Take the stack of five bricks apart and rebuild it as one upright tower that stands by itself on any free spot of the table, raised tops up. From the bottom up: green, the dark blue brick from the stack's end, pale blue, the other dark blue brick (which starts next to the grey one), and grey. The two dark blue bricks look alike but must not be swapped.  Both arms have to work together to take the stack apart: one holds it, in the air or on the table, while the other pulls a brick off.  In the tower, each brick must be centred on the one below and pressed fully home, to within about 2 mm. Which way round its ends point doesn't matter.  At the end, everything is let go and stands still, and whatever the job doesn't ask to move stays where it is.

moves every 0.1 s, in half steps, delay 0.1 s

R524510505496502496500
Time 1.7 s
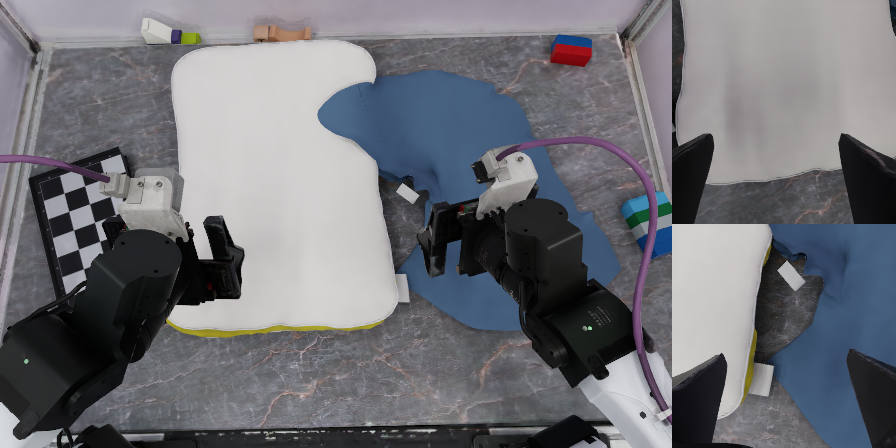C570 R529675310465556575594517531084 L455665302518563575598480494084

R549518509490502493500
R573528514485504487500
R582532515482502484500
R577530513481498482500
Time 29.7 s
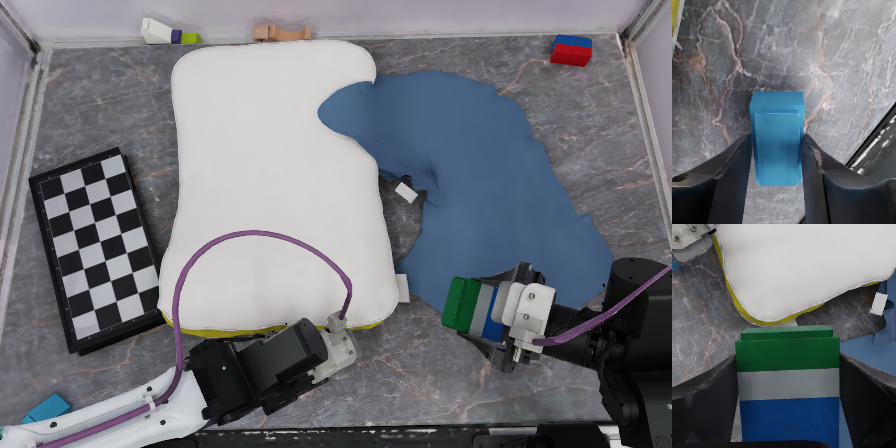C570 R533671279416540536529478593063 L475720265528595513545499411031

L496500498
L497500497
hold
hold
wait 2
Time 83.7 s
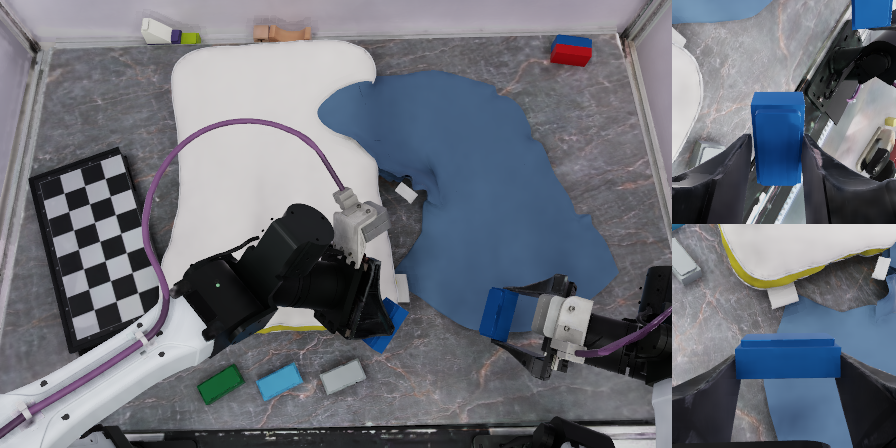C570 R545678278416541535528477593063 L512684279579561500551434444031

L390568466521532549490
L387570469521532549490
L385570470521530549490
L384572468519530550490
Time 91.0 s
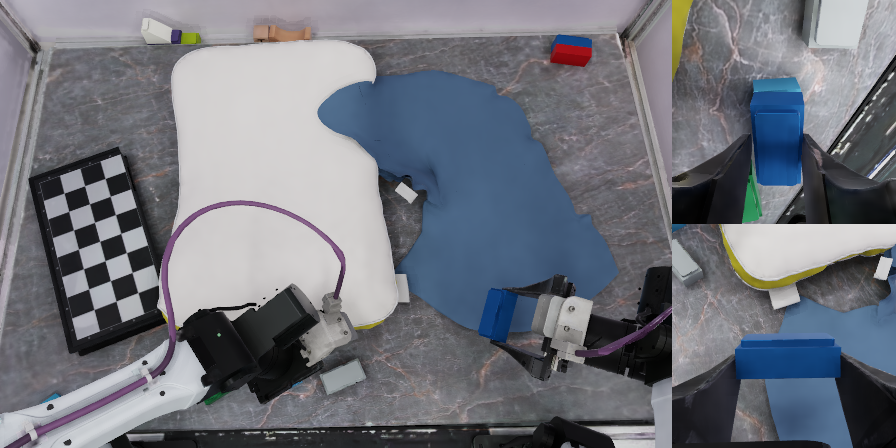C570 R545678278415540535528477593063 L474716265529596497545483412031

L496506498504500502490
L494508497508500500490
L496510496511500500490
L495512494516500499490
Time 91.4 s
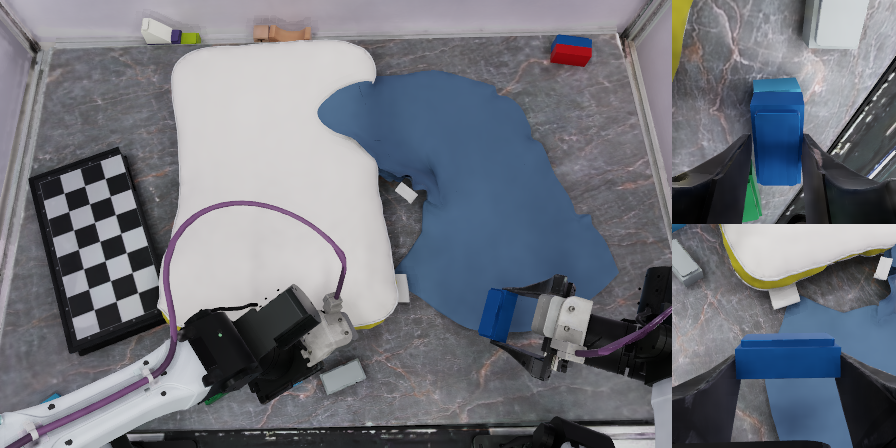C570 R545678278415540535528477593063 L474717265529596498545485412031

L493514495517498498490
L493514495518498499490
L493516495517498501490
L490516495517498501490
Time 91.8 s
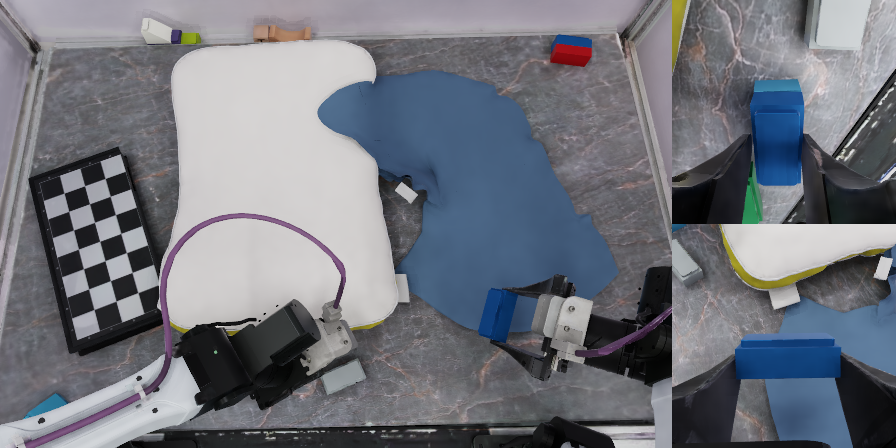C570 R545678278415540535528477593063 L474717265529595506545492411031

L490516495516498499490
L490518495510498499490
L490520495
L490518495
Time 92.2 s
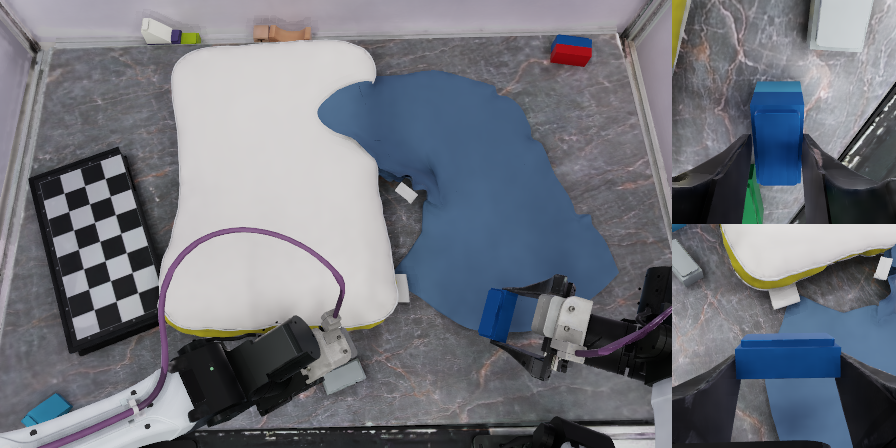C570 R545678278415540535528477593063 L474717265530595512545497411031

L489518494
L490518493
L490518493
L490518493
L490518493
L490518493
L490518493
L494508497
L499498499
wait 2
L499500499501500501526
L499498499501500501526
L499500499500500500525
hold
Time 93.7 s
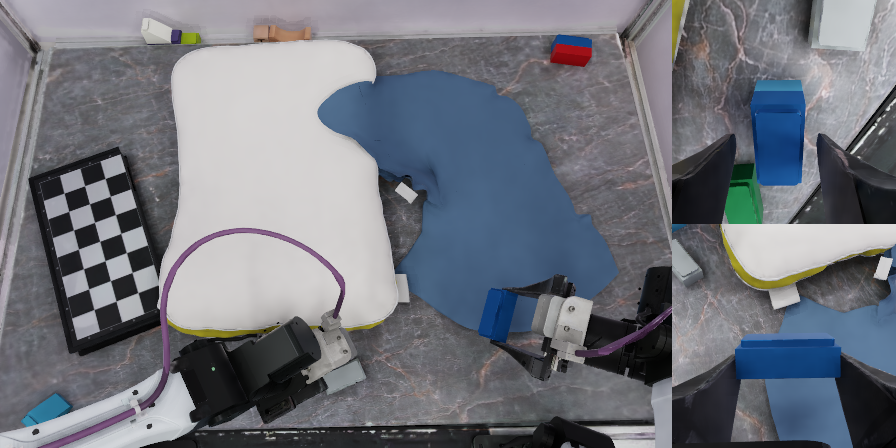C570 R545678278415540535528477593063 L474718265528595513546498411055

L504494502
L504494502
L504494502
L500464500
L499434499
L518410505495494488512
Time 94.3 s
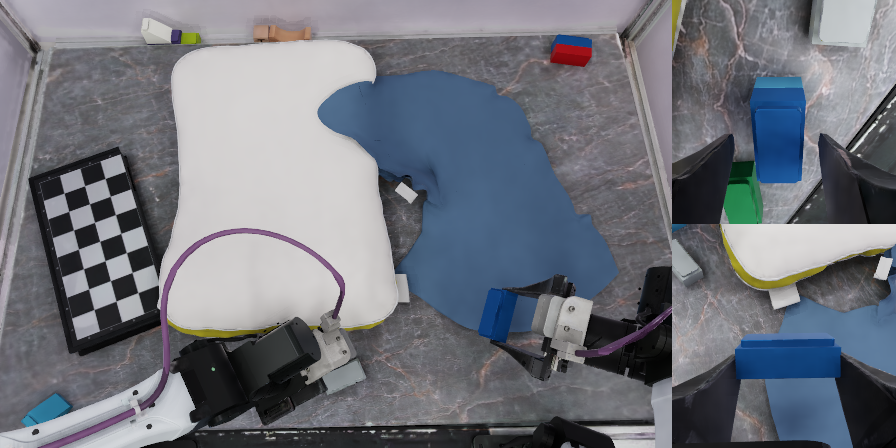C570 R545678278415540535528477593063 L473717265528595512546498411056

L538402511489490480512
L553424516480484472508
L559446516473480468500
L567458520467478465500
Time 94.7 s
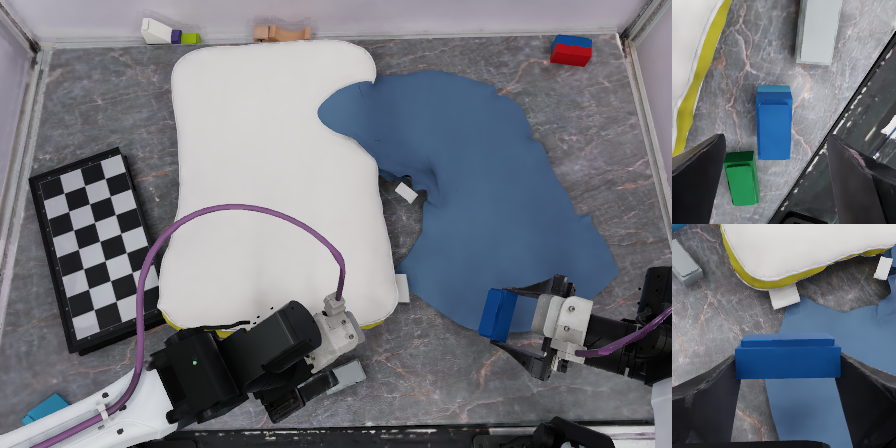C570 R545678278415540535528477593063 L480702267538592512549492413067

L580460522466478460500
L594452525468478453500
L601444529469476449500
L602440531471476448500
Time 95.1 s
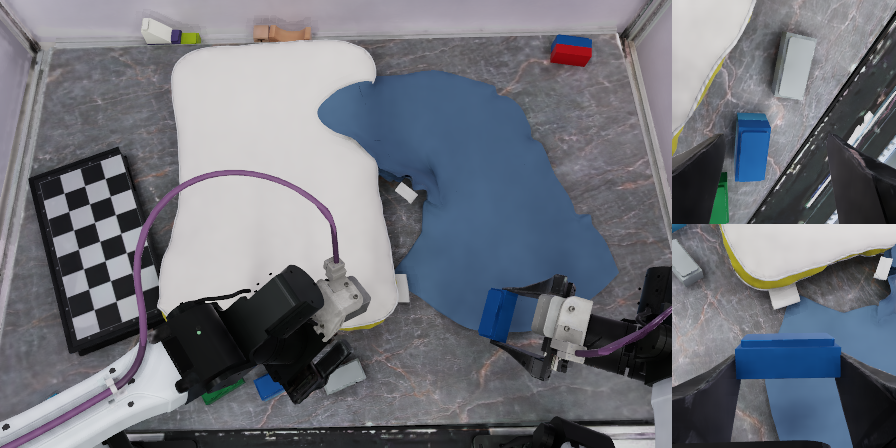C570 R545678278415540535528477593063 L489698269550587505557472422067

L605438534471476448500
L605436537472476447500
L606434538472476447500
L605430540474476445500
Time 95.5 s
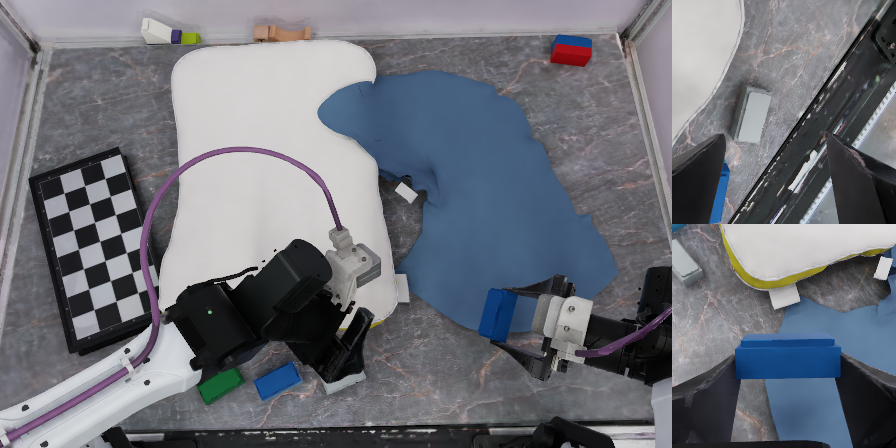C570 R545678278415540535528477593063 L502693273565576502558451435067

L604426542474476445500
L603424544475476444500
L603422547475476444500
L601420548477476442500
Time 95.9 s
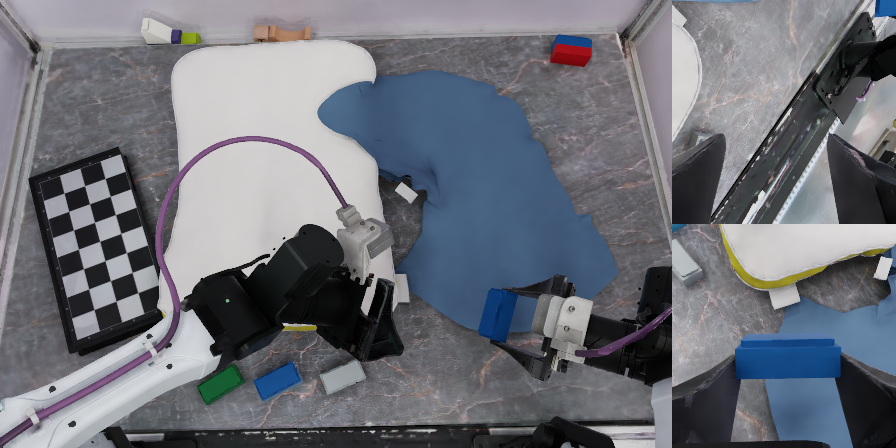C570 R545678278415540535528477593063 L515687276579562502555432451067

L599418548477476442500
L576426538485482454500
L569432534489486459500
L565440527493488463500
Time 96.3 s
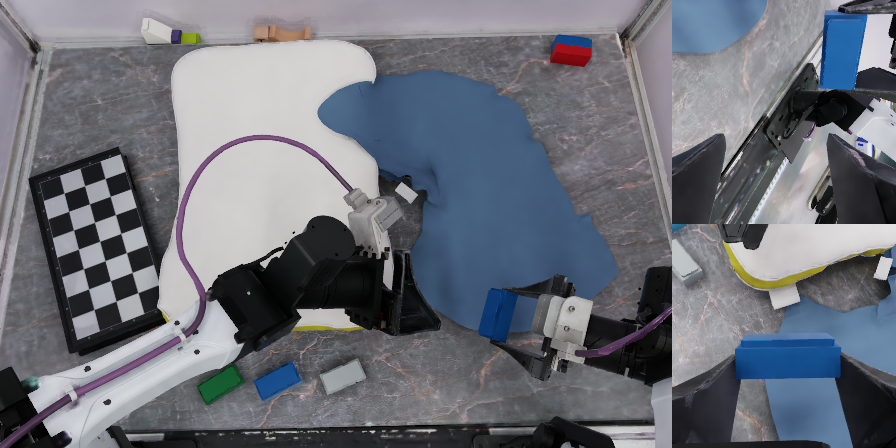C570 R545678278415540535528477593063 L527682281588547507546418467067

L567446522496490466500
L556458516498494472500
L549466512501496477500
L542468510505496482500
